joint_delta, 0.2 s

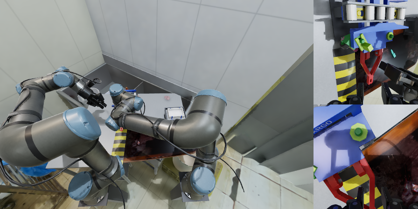R joints -29 -108 -95 -65 89 88, 416 150 170, 4 0 -100, -47 -88 -2, 29. L joints -60 -94 -96 -109 66 39, 458 287 271, -16 -58 -80, 1 -81 59, 28. Camera -92 -51 951, 63 -4 -77, -4 -100 2

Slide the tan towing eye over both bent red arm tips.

R500505507489500502499 L500500500500500500501
